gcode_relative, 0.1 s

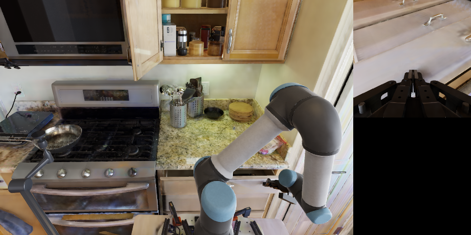R 320 -358 -81, 62 39 -68, 2 86 51, 1. Camera -446 150 820, 86 -1 -52, -1 -100 0

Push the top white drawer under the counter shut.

G91 G1 X7.6 Y-0.2 Z-0.3 A0.4 B-0.7 C-0.3 S0.3
